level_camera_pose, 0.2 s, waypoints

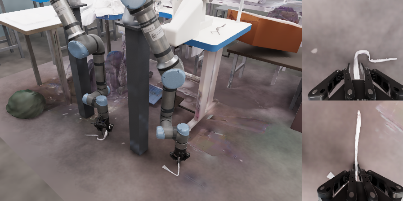R 205 1196 1068, 1 100 7, 100 0 -6, 10. L -324 1190 1331, 0 100 0, -99 0 16, 40. Camera 1213, 1 55 83, 100 -2 0
R551799517501600507600500494010 L419797583500600500401500516040

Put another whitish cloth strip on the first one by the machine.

R551799517501600507600500494000 L419797583500600500401500516039
